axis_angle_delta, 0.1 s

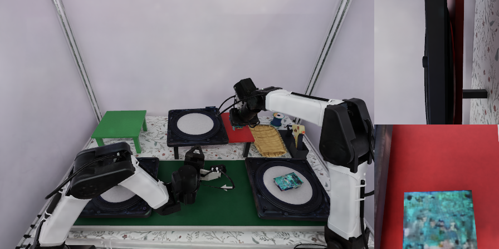R 476 -200 167, 59 8 -81, 10 -99 -2, 49. L 313 -20 136, 98 -20 0, 1 2 -100, 64. Camera -200 -4 667, 80 3 -60, 2 -100 -2

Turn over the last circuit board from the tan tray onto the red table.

right position: 0.8 -1.0 -1.3; rotation: -0.40 -0.32 -0.86 3.1; gripper: 4.2
left position: 0.0 -0.1 0.2; rotation: -0.73 0.04 -0.68 0.2; gripper: 6.4
